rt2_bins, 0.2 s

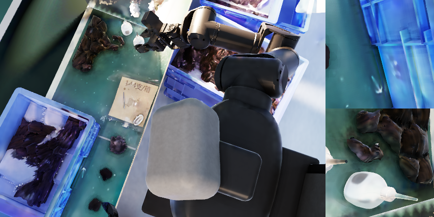R 399 -434 35, 70 -7 -71, -9 -100 0, 46. L 307 253 75, 64 -26 -72, -37 -93 0, 69. Camera 129 35 1084, 7 -21 -98, -94 -33 0

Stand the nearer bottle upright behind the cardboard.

0 128 129 130 129 128 128 170 128 128 128 128 128 128 65
